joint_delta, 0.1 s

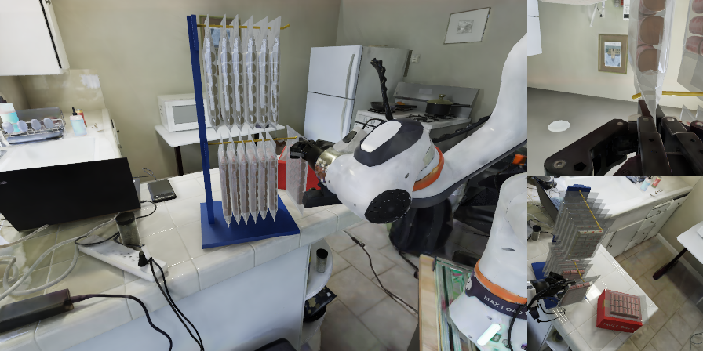R joints 1 -21 29 -149 -93 108 132, 506 30 260, 70 -71 0, 71 70 -1, 5. Camera 264 652 466, 46 -78 -42, -86 -51 0

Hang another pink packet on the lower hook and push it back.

R497540512529499478507495
